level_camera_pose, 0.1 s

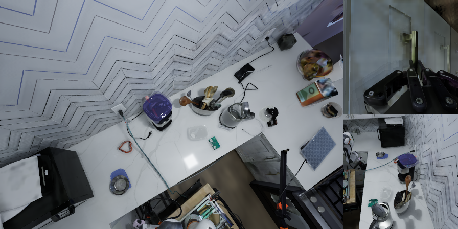R -179 1495 -247, 1 65 76, 34 71 -61, 12. Camera 1348, 0 95 30, 100 0 0
R455874188501565576534571439012

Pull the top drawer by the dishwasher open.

R463874175503568573536567435000
